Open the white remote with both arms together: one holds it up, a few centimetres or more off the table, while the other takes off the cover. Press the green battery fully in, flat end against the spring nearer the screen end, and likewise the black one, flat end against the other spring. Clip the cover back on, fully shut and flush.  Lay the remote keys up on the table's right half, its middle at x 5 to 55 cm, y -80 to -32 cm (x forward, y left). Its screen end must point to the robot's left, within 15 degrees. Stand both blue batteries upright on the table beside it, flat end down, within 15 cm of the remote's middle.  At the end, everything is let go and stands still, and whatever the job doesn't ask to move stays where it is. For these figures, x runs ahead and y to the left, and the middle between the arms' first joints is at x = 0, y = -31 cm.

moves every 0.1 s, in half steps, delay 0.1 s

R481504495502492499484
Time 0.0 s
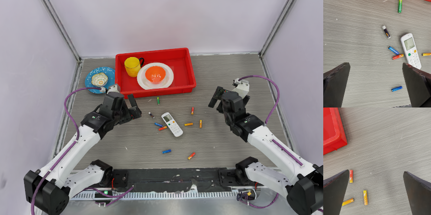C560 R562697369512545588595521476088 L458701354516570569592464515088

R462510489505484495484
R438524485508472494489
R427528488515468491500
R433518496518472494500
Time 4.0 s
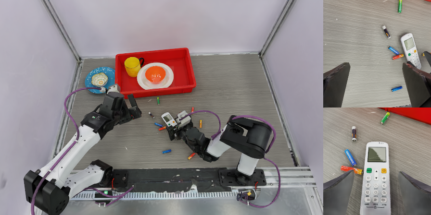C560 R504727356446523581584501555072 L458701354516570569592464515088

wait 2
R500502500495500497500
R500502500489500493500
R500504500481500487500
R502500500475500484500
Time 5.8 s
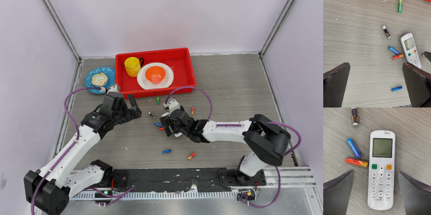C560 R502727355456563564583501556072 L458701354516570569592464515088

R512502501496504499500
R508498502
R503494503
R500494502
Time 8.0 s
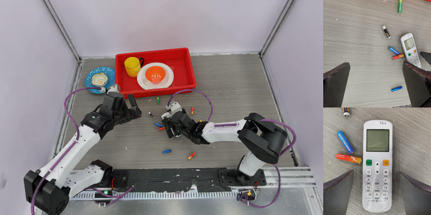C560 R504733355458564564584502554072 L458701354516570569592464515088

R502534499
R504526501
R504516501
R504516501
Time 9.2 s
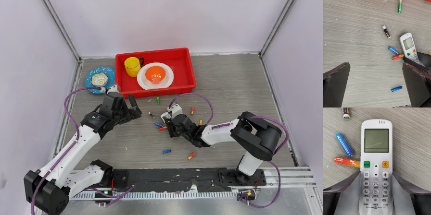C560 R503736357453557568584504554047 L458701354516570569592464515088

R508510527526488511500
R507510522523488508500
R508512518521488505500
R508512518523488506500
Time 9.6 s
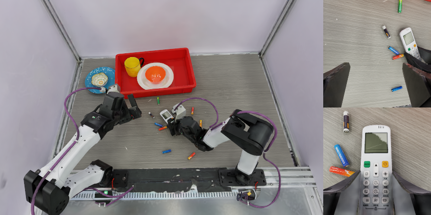C560 R503736361445541573581505558047 L458701354516570569592464515088

R508512516523488506500
R508512516523490506500
R508510516523490506500
R509512513518490502500
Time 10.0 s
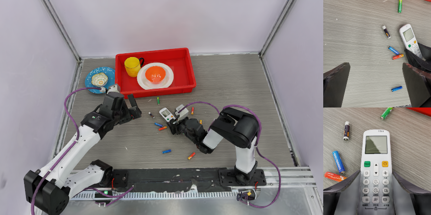C560 R503735364439527575578505562047 L458701354516570569592464515088

R509512506511492498500
R508512502506494493500
R509514498502496490490
R509514498500498490490
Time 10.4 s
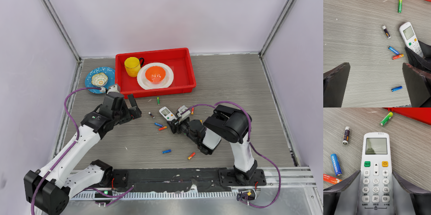C560 R503735366437520575577504564047 L458701354516570569592464515088

R508514500500500492490
R508514500500500492490
R508514500498500493490
R506514499497500495490
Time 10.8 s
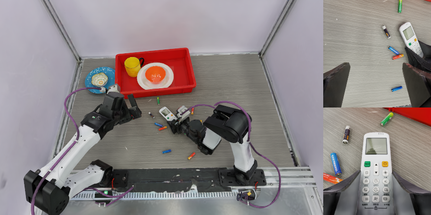C560 R503735366436520574576502565047 L458701354516570569592464515088

R506514499
R507514498
R507512498
R507512498
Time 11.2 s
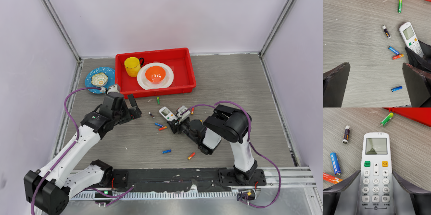C560 R503735366436520574576502565047 L458701354516570569592464515088

R505512497
R505512497
R505512497
R505512497
R505512497
R502498500493498496490
R497486505486496497490
R490474508473492500490
R481466510462488503490
R472462504453484509490
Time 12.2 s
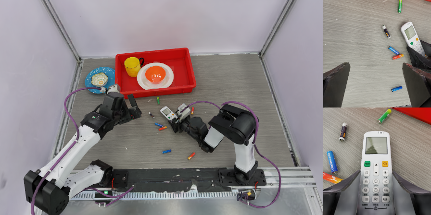C560 R505735367436527572575503566047 L458701354516570569592464515088

R468458494447482516490
R466456479446482520490
R466452469443480521490
R465448458443480523490
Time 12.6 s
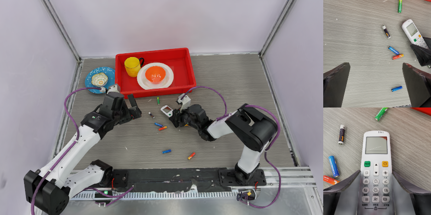C560 R505733369435543562574519564047 L458701354516570569592464515088

R466442453442482525490
R467438449442484527490
R470432447442486527490
R469424449444488527490
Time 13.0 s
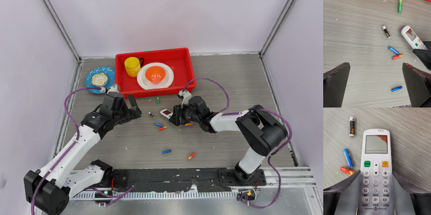C560 R505731364431556546571540558047 L458701354516570569592464515088

R471416450446490528490
R471410450448492528490
R470404454449492531490
R469398457451494531490
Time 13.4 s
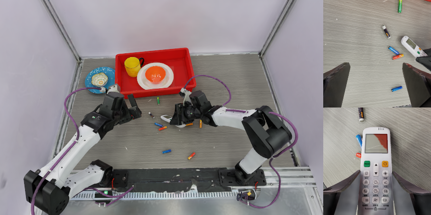C560 R506728356428565525569560540047 L458701354516570569592464515088

R468392461453496532490
R467384465455498534490
R464378469457498535490
R463372474458500535490
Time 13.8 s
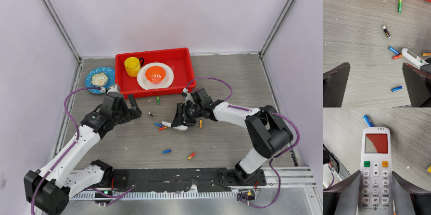C560 R507725350427568510568570520047 L458701354516570569592464515088

R463370476458500535490
R464374479458500535490
R466378477457502533490
R466382479457502533490
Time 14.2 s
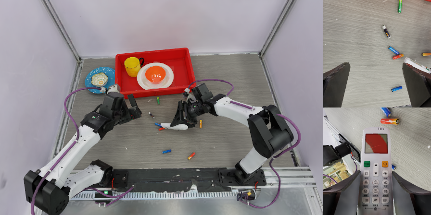C560 R506716345423564494564577495047 L458701354516570569592464515088

R465384481456502530490
R466388486454502530490
R466392490452502529490
R467398492450502527490 L500500500500500500492
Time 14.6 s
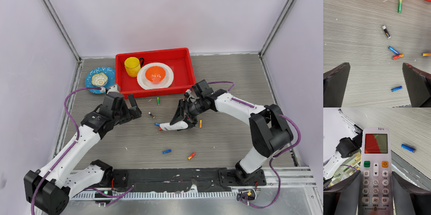C560 R505709342421559484561575476047 L458701354516570569592464515088

R469400492450502527490 L500500500500500500492
R468400494450502527490 L500500500500500500494
R469400499450502527490
R468402503449502525490 L513480499493500496500
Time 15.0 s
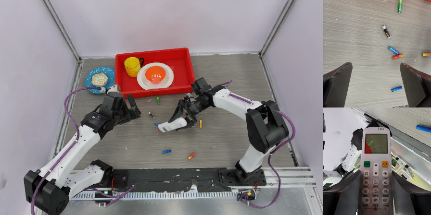C560 R503703341419552473558567453047 L458701354516570569592464515081

R468404506449502525490 L527458498487500493500
R469410509451502523490 L548438497476500488500
R471414509453502524490 L564430493469498484500
R473420510463502524490 L555450485466498486500
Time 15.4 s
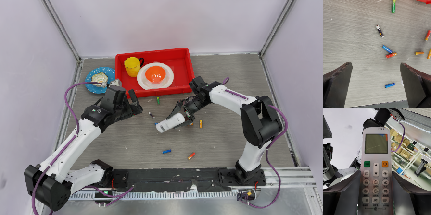C560 R501699341417543464556552435047 L463694356518573566591462517081

R472422514464502522490 L555460476460496488500
R471424516462502522490 L555464470455494489500
R473426518468502523490 L548468473461494492500
R471432518464502522490 L555470470459492492500
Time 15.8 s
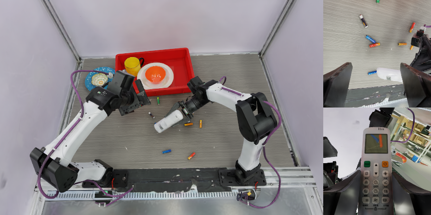C560 R499698342416536459554538424047 L472685357523581554588459524081

R471436520460502521490 L552474465454490493500
R473436518468500521490 L543478469460492494500
R471440520468500521490 L543484469460492496500
R471442518470498521490 L535492465459490500500
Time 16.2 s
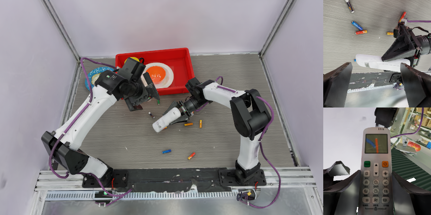C560 R497698345415529455551522417047 L481679356525587542585460533081

R469442519470500521490 L541490467461492499500
R473442516478498521490 L529496472469492501500
R474446512481498520490 L518510469473494502500
R475448510484498523490 L513514472477494503500
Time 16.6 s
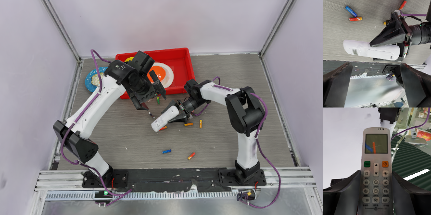C560 R496699347415524453550508414047 L487678355525592530584464541081

R475452510485498521490 L516514477479494503500
R475454508487496521490 L518514484481496502500
R475454508488496522490 L516514485483496502500
R475454508490496522490 L514512485483496502500
